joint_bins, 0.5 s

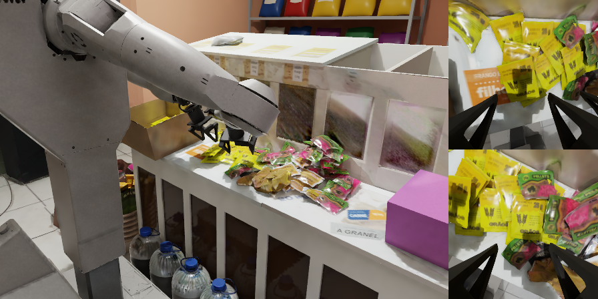R joints -38 -62 67 114 -88 -44 -36, 519 -208 78, 44 16 -88, 44 -90 6, 90. L joints 68 35 -100 -108 128 7 -59, 517 -27 85, 40 -20 -89, -11 -98 17, 89. Camera -385 -1064 534, 65 68 -34, 72 -69 0

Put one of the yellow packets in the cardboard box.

121 130 138 124 113 141 118 254 127 128 129 128 127 129 129 253
